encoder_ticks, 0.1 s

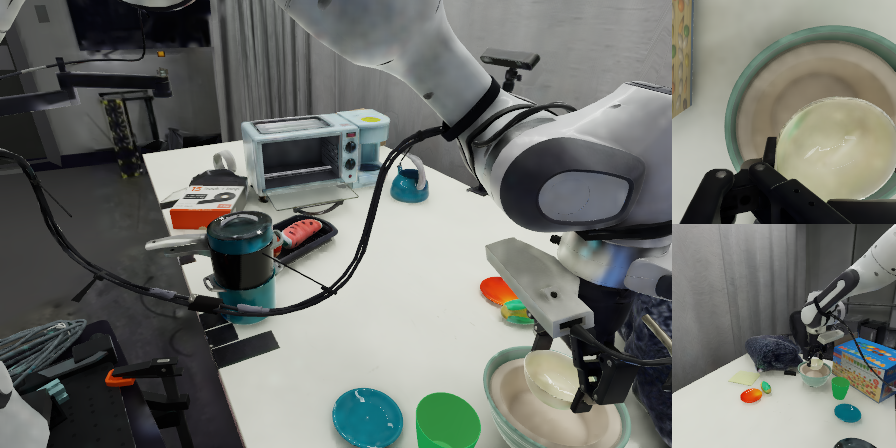R joints -8 40 -16 -93 14 131 -8, 639 -249 113, -2 1 -100, 35 94 0, 82. Camera 237 -435 519, 40 78 -47, 89 -45 0
1958,2504,1868,990,2203,3538,1954,82

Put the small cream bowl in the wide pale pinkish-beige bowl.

1956,2530,1873,986,2209,3581,1949,41
